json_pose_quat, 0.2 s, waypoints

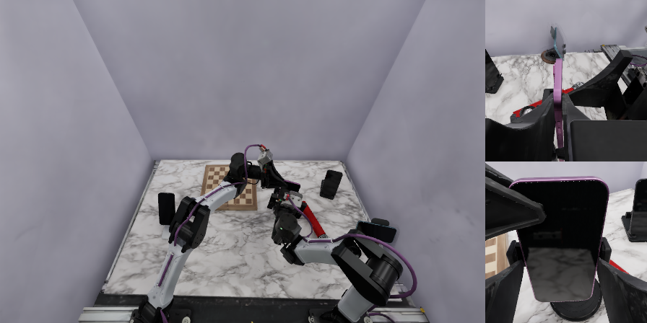R 386 -154 191, 95 -29 6, -29 -95 -8, 78. L 407 -143 255, -25 -96 9, -95 27 14, 8. Camera -87 21 884, 70 0 -71, 0 -100 -1
{"right": {"position": [0.386, -0.154, 0.191], "rotation": [0.077, 0.674, -0.130, 0.723], "gripper": 0.078}, "left": {"position": [0.407, -0.143, 0.255], "rotation": [0.616, 0.449, -0.503, 0.407], "gripper": 0.008}}

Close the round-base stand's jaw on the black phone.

{"right": {"rotation": [0.074, 0.676, -0.126, 0.723], "gripper": 0.087}, "left": {"position": [0.420, -0.143, 0.246], "rotation": [0.624, 0.464, -0.491, 0.392], "gripper": 0.000}}
